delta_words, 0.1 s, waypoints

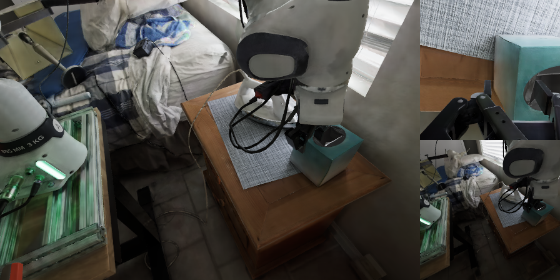R 197 422 350, 15 98 9, 86 -18 48, 54. Camera 561, -9 73 67, 99 13 0

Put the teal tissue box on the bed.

R right 11 down 25 away 2 cw 1 tipright 1 open 1
